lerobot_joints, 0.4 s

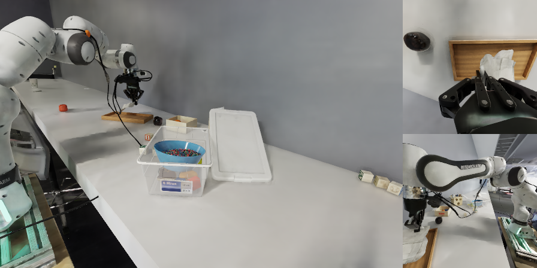R joints 29 48 10 -58 -9 113 4, 662 451 112, 10 6 -99, -57 82 -1, 11. Camera 62 -741 353, 68 66 -32, 71 -70 5
{"j1.pos": 28.7, "j2.pos": 47.5, "j3.pos": 10.1, "j4.pos": -58.4, "j5.pos": -9.5, "j6.pos": 112.7, "j7.pos": 3.9, "grip.pos": 12}

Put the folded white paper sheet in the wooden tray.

{"j1.pos": 29.1, "j2.pos": 49.3, "j3.pos": 10.3, "j4.pos": -53.3, "j5.pos": -9.6, "j6.pos": 109.6, "j7.pos": 2.7, "grip.pos": 0}
